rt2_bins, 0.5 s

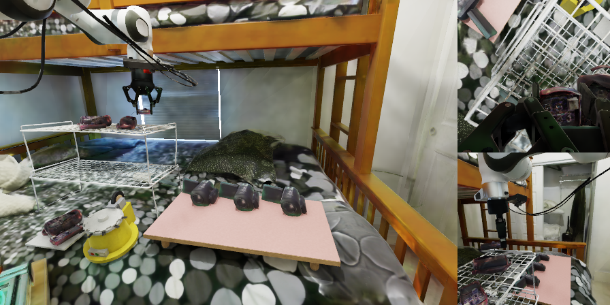R 481 414 408, -7 -4 -100, -96 26 6, 45. Camera 217 -471 509, 57 77 -30, 80 -60 -2

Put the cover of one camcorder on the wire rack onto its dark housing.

0 94 148 129 122 133 105 242
